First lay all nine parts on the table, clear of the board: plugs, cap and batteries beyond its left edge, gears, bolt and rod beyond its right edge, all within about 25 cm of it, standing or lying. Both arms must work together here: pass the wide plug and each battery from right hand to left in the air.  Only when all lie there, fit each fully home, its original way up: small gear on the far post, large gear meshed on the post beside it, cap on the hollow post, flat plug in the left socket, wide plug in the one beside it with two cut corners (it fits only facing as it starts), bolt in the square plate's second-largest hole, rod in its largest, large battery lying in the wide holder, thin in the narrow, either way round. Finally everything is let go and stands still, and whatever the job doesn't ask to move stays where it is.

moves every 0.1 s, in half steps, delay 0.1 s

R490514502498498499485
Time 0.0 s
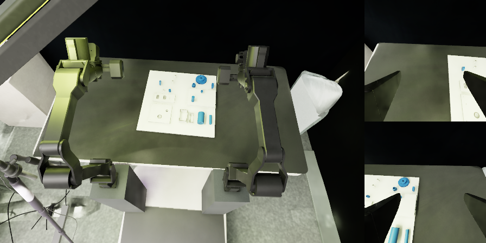C562 R555653385503564577600500496087 L427652389500562578600499501087

R479528503497496501485
R457554507491490500465
R442576511487486499472
R429594511483480499478
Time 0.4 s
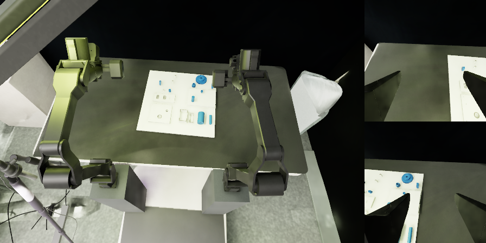C562 R549660386499567574600500501050 L427652389500562578600499501086

R424598511480476500500
R422600512478474499508
R422600512479474497500
R422600510480474495500
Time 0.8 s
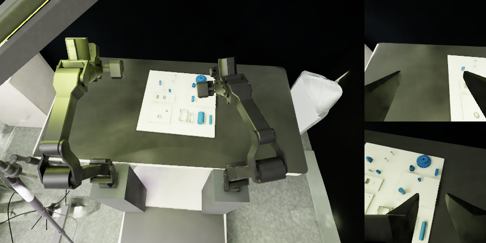C562 R535680388489577563599500517037 L427652389500562578600499501086

R426596512480476495500
R433584511484480497500
R442574511488484497500
R460550506495490497500
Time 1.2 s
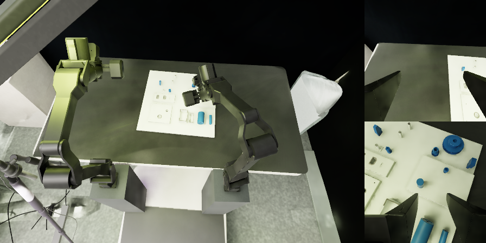C562 R521699390482585550595501532038 L427652389500562578600499501086

R476532504
R490512502
R497502501
hold
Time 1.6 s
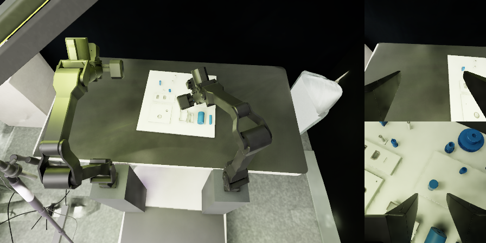C562 R516705391481586548593501535038 L427652389500562578600499501086

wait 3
R498506510
R498512519
R498520523501502503494
R495526524501502503494
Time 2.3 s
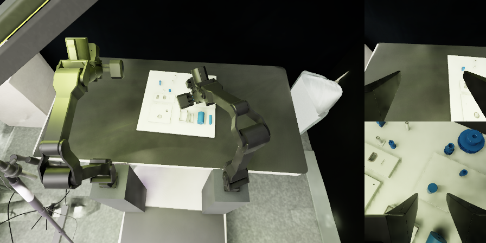C562 R516706393481585549594501535036 L427652389500562578600499501086

R493528519
R493524515
R496512509
R498506504
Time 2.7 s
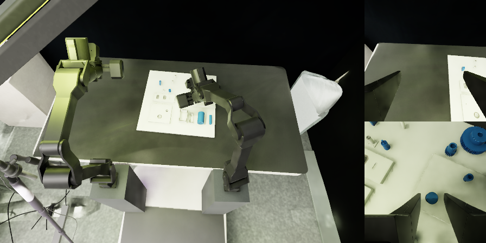C562 R515711396481585549594501534031 L427652389500562578600499501086

R499502502500500500469
R499500502500500500469
R500502500500500500483
R502500501502500501489
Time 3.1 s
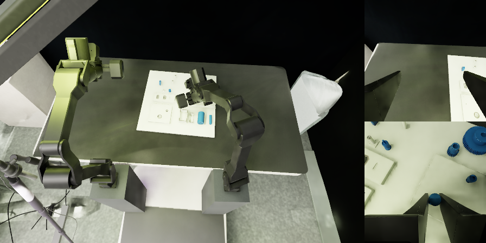C562 R514711397481585549594502535012 L427652389500562578600499501086

R500500500500500500489
R502502501500500500489
R500500500
hold
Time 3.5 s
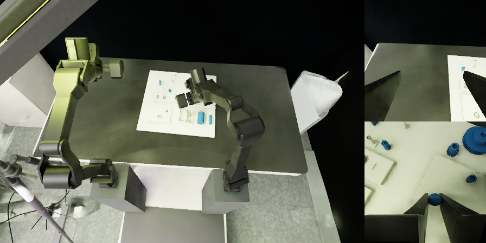C562 R515711397480585549594502535012 L427652389500562578600499501086

hold
hold
R500496500 L514512504498502499477
R500494500 L524526509497504501477
R500484500 L549554518493510501462
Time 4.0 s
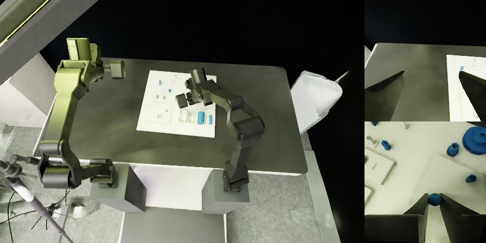C562 R515711396480585549594502535012 L429653390502562578600499499064

R500478500 L568576525488514501482
R511464494500502500490 L584590528484520501485
R523454489500504500490 L588594530484522501507
R556456469501514498490 L589596531483524503500
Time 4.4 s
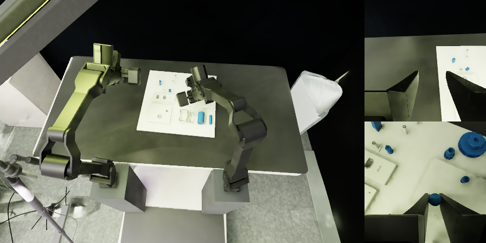C562 R516706396481585549594502534011 L443668394509569572599499488036

R582464452500522500490 L589596531483524503500
R605482441500530500490 L589594531482524505500
R614496434500536500490 L589592531482524505500
R611510437500534500490 L588592530484524506500
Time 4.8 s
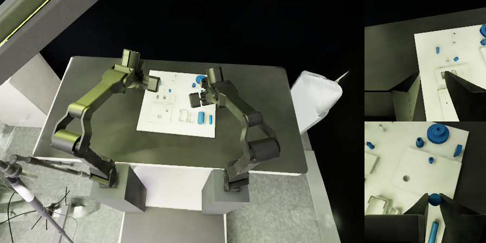C562 R533700386490585552598501518011 L461688400518578560596499472034

R605516441500532500490 L588590530485524504500
R578534455500522500490 L578582527487518505500
R555550468500514500490 L570574526489516504500
R530550483 L549550518495510502500
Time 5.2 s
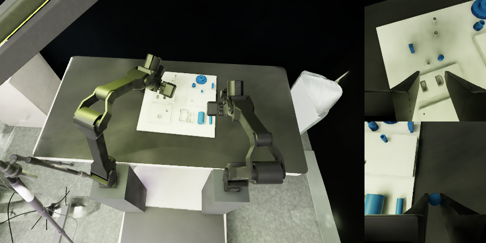C562 R552705376501585552600501497011 L477706405524584548591498458034

R518542491 L530530512
R505526498 L513512506
R500516500 L505502503
R497506501
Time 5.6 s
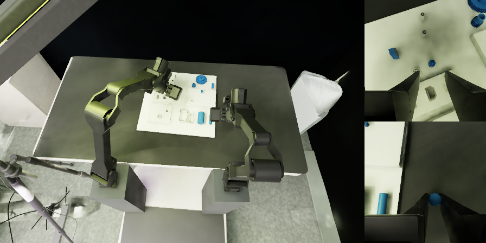C562 R555712374501585552600501496011 L483712407525585546589498455034

hold
hold
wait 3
L506504507
R499500497 L509510513499502502500
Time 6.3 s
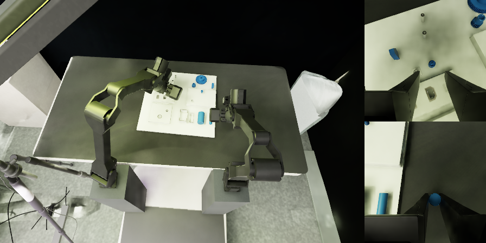C562 R555713374501585553600501496011 L483712408525585546589498455034

R499504497 L512518517501502503495
R500504496 L513524519502500501495
R499502497500500500518 L509524518
R499502497498500499518 L507520514
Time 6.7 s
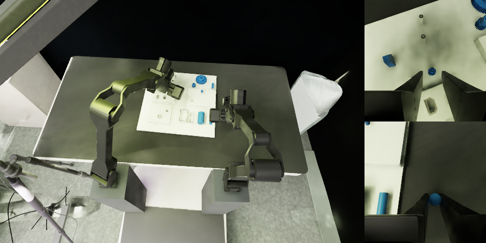C562 R555713373501585553600501496012 L485716411524585547589499455028

R502500496498500499517 L503512508
R501496498 L503506504
R495478496 L499504502499500502470
R490460493 L500502500499500502470
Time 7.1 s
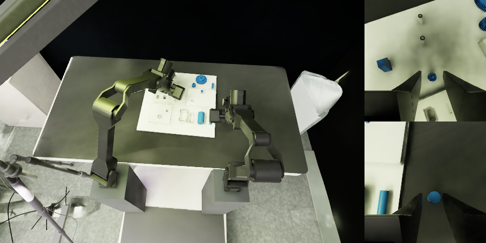C562 R554712373501585552600501497028 L486718412524585547589499455022

R460454481509504504527 L500500500500500500485
R435458470514508509527 L501500498500500500492
R404474460523510517514 L501500498500500500492
R386490456530512525500 L501500498500500500492
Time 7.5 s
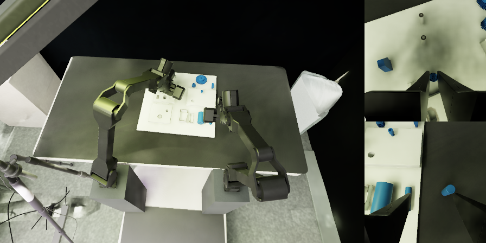C562 R544704369499581558600505494056 L486718412524585547589500455008

R395514460528510526500
R414526467522508524500
R448530478512504512500
R470526488506500507500
